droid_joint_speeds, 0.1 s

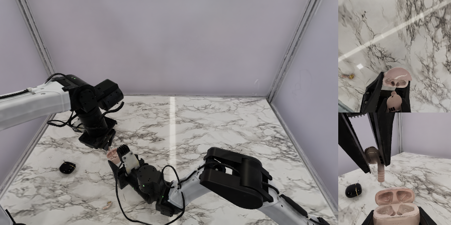R joints 72 144 80 63 25 3, 265 167 86, 69 73 0, 72 -69 -3, 49. L joints -39 97 85 -71 -2 -103, 266 190 157, 14 -6 -99, 89 -42 15, 15. Camera -158 -6 673, 75 -1 -66, 0 -100 2

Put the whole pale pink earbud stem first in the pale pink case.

[0.00, 0.00, 0.00, 0.00, 0.00, 0.00, 0.60, -0.01, -0.02, -0.15, 0.16, 0.05, 0.03, 0.85]
